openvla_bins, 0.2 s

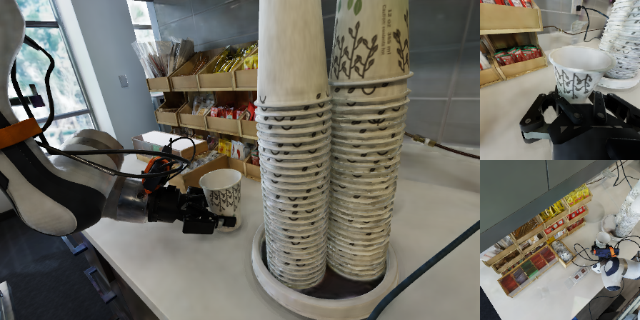R -22 115 513, 96 18 23, 15 36 -92, 67. Camera 331, -11 -92 -38

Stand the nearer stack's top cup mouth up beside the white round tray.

128 128 128 128 128 128 201
